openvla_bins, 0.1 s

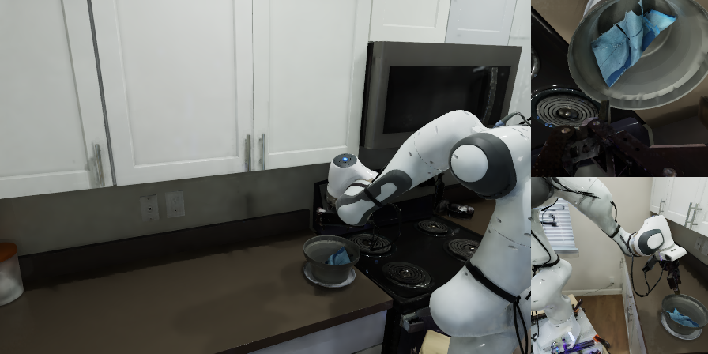R 255 190 1240, 6 70 71, -99 -4 13, 81. Camera 794, 0 -95 -30

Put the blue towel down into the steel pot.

done
